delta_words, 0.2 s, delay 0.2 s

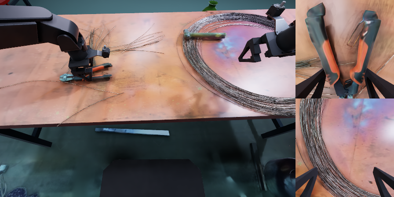R 360 311 343, -9 91 40, 98 0 22, 99. L -238 411 359, 1 100 0, 17 0 -99, 66. Base. Camera 429, 0 87 50, 100 0 0

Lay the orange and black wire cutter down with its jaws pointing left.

R right 0 tipaway 0 L left 2 away 3 tipaway 0 close 51 B500500500
